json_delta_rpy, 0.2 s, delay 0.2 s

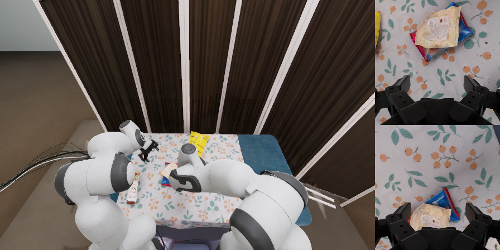R 361 43 169, 9 11 -99, -81 58 0, 85. L 510 254 169, 1 -33 -94, -81 55 -21, 85. Camera -122 -11 1104, 71 3 -71, 3 -100 -1

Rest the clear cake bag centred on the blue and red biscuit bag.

{"done": true}
